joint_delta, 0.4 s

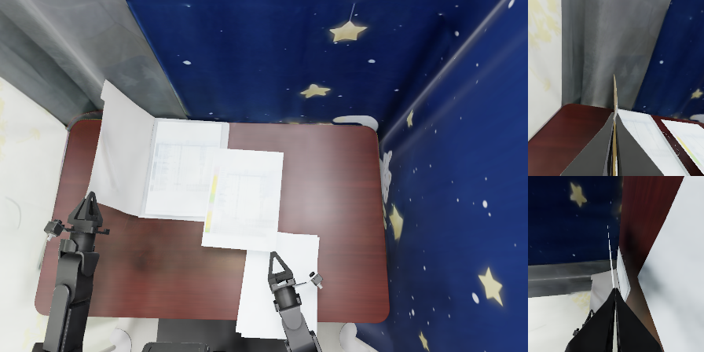R joints 32 18 15 -116 -97 1 -4, 271 -147 80, 95 30 -14, -13 -5 -99, 0. L joints -15 -27 5 117 41 5 -7, 395 314 204, 100 -6 7, -8 -97 24, 2. Camera 211 -120 1078, 27 1 -96, 3 -100 0

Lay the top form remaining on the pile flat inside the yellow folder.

R411418548524540416497499 L500500500500500500500498
